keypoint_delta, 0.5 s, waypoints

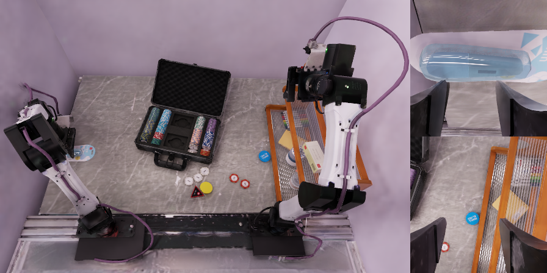R 316 585 528, -10 67 74, 99 1 13, 60. L -533 928 465, 0 100 0, 99 0 11, 52. Camera 951, 4 85 52, 100 -4 0

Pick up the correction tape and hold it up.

R500499499504501502495500500 L492504548
